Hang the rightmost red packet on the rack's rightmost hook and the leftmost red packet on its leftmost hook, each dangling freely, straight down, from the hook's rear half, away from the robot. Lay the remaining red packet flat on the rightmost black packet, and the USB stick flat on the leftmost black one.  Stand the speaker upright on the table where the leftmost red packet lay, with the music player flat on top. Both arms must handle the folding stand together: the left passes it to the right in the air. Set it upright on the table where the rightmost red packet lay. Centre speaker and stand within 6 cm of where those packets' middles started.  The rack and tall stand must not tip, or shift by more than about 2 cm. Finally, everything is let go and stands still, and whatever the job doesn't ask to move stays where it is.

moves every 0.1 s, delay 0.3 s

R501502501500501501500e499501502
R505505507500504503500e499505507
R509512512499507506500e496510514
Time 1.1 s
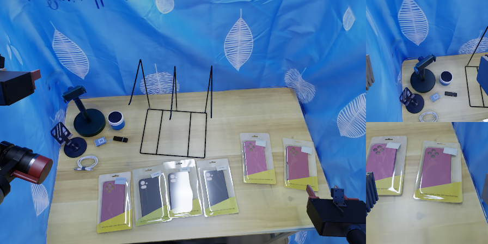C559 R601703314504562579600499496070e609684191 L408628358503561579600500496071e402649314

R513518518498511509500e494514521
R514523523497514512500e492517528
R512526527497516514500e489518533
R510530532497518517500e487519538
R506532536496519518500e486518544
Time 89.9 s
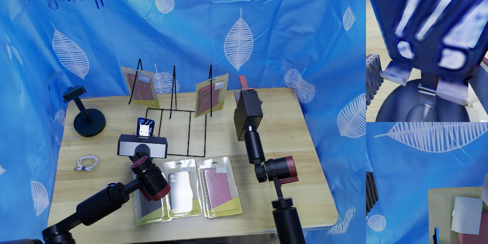C559 R546682393493503600498600497070e576695253 L471717362493576564599515493058e423688278

L566513471501533492490e489504497
L560507469502530490490e490503497
L554501468504527489490e489504497
L545498468504523489490e490503497
L536496471504518489490e491503497
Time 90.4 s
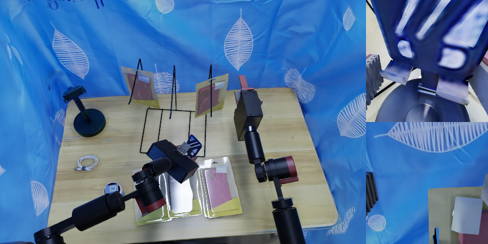C559 R546682393493503600498600497070e576695253 L509726350544574551573505431058e417690276

L529493476504514490490e493502497
L520494481503511493490e495501498
L514495486502508494490e496501499
L508496492501504496490e497501500
L503498497e499500500
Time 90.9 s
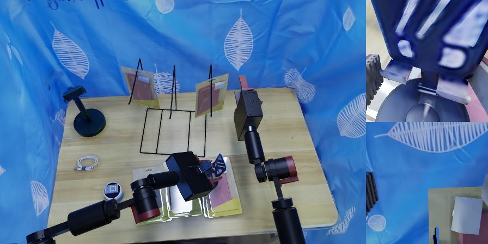C559 R546682393493503600498600497070e576695253 L529724334573559535543500410058e412691275

hold
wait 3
R501500501500501500500e498499500
R506500503498502499500e496499502
R512501505496504498500e496498504
R518503508495506499500e494497507
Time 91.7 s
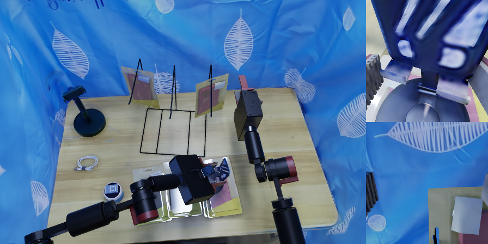C559 R546682393493503600499600497070e576695253 L531723331577555531538500407058e411692275

R522504509493507498500e492496509
R525506508491508498500e491495510
R529508507489509498500e489493512
R530510505487509498500e488492513
R529513502486509499500e487491514
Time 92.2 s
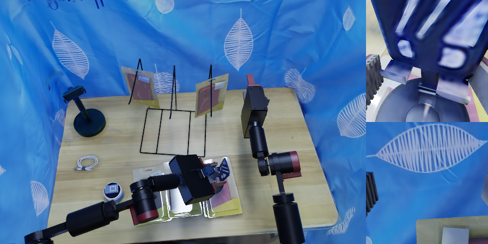C559 R556685396504516599501599484070e573693257 L531723331577555531538500407058e411692275

R528515497484509500500e486490514
R525517492482507501500e485489515
R520519487481506502500e485488515
R515521482479505503500e484486515
R508521477479502504500e484485515
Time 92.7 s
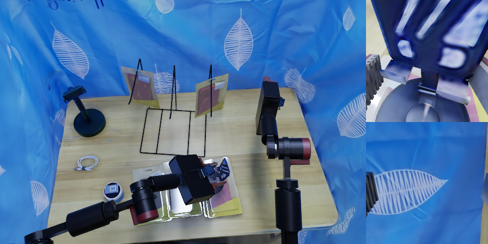C559 R572692395519543588499590456070e567689264 L531723331577555531538500407058e411692275

R501520472478501506500e484485514
R493519467478499507500e485484514
R486516463478497509500e485484513
R481513460478495510500e485483512
R475508458479493511500e486483512
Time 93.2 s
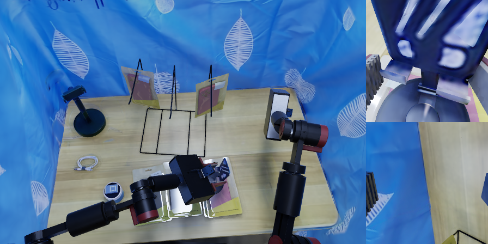C559 R575703383517573566491568427070e560682271 L531723331577555531538500407058e411692275

R471504458480492511500e487484510
R470499458482491512500e487484509
R468495457483490513500e488484507
R468491458484490512500e489485507
R470488461486490511500e490486506
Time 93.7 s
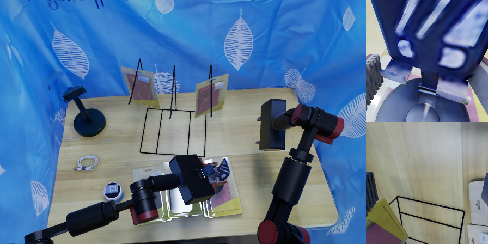C559 R562708361493594534492533406070e553674278 L531723331577555531538500407058e411692275

R473486465488491511500e491488504
R476486468490492510500e492489504
R480486473491493509500e493491503
R485488479493494507500e496492503
R490491485495496505500e497495502
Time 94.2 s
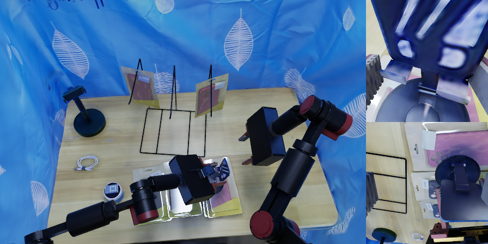C559 R546702341468595506506508401070e548667281 L531723331577555531538500407058e411692275

R494495491497498503500e498497501
R498498496e499499500
hold
hold
hold
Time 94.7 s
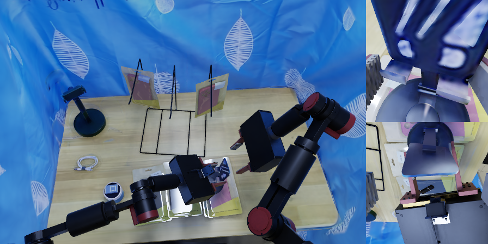C559 R540698333458591494514500401070e546664282 L531723331577555531538500407058e411692275

hold
R497506499499500500500
R495510499498500501500
R495511499498501501500
R496510499498501501500
R497507499e507507499
R497507500e507508499
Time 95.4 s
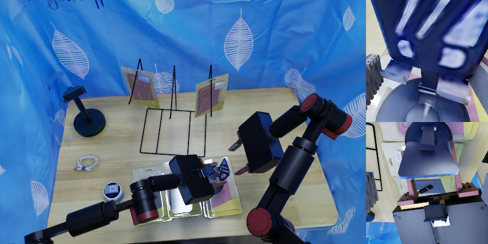C559 R539700333458590493514499401070e546664281 L531723331577555531538500407058e411692275

R498508499
R498506499
R497506499
R497506499
R498505499e505506499
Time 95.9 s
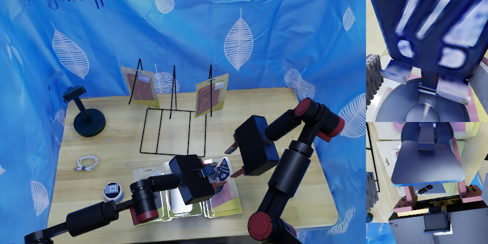C559 R536704332456589492513498401070e547667279 L531723331577555531538500407058e411692275

R498504500e506506499
R499504500
R499504499
R498503499
R498503500
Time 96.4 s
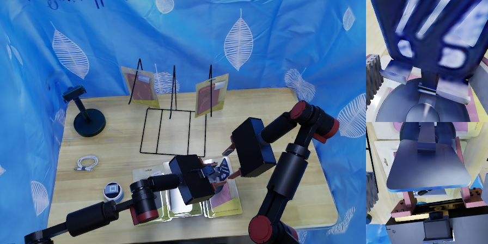C559 R535706332456590492514498401070e547669278 L531723331577555531538500407058e411692275

R499503500
R499503499e506505500
R499503499e506506499
R500504500
R499504500
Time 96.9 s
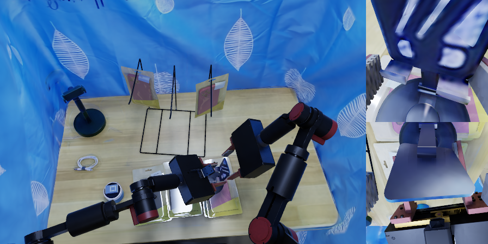C559 R534708332456590492514498401070e547669278 L531723331577555531538500407058e411692275

R498503499
R498503499
R499503500
R500501500499500500460
R500500500499500500460e504503501
